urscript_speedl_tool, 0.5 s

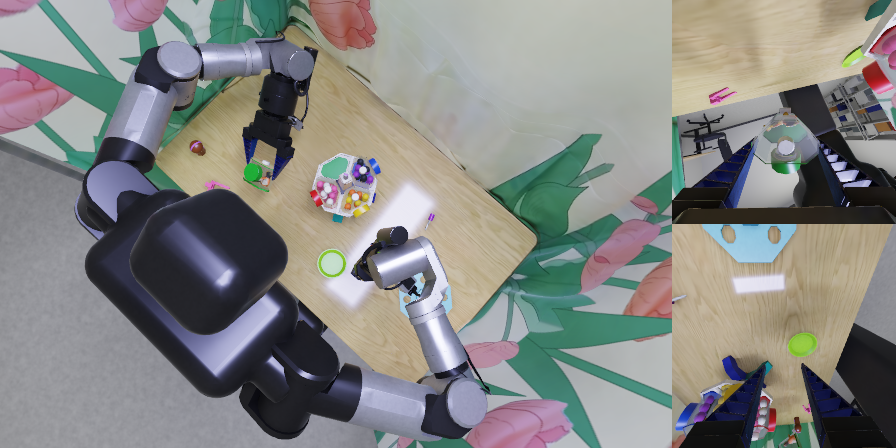R 75 1098 54, -14 99 4, -65 -6 -76, 53. L -186 1074 277, -26 58 -77, 81 -31 -50, 82. Camera 1235, 0 99 13, 100 0 0

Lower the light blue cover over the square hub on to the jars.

speedl(in_tool([0.125, -0.022, 0.016, 0.02, 0.07, 0.00]), a=5) # right
rq_move(123) # right
speedl(in_tool([0.017, 0.009, -0.022, 0.18, 0.08, 0.32]), a=5) # left
rq_move(152) # left
